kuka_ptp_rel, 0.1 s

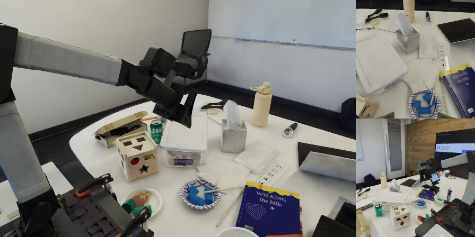R joints -5 88 65 -16 -5 -5, 422 -29 334, 79 1 -62, 3 -100 1, 70. Camera -23 -464 656, 64 63 -45, 70 -72 -2

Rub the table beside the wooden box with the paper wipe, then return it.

PTP_REL {A1 -0.28, A2 1.84, A3 0.07, A4 1.83, A5 -0.54, A6 -0.35}
GRIP(69.2)
